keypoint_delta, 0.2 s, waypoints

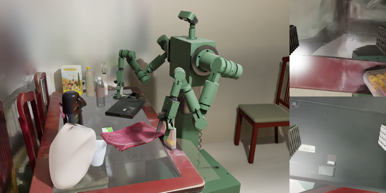R -195 768 2103, -6 100 -6, 16 7 98, 85. L 90 725 1366, -26 96 -9, -32 0 95, 85. Camera 878, 0 34 94, 100 0 0

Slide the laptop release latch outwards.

R496525517497504511528495504
